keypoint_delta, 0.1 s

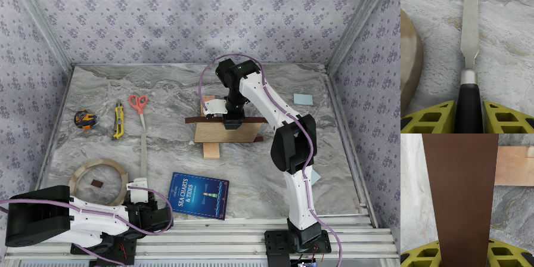R 99 837 514, -10 99 -7, -6 6 100, 22. L -194 952 303, -9 62 78, 99 -1 12, 21. Camera 971, 0 87 49, 100 0 0

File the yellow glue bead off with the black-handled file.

R501490503491502532494498488 L499500500477501496518500501
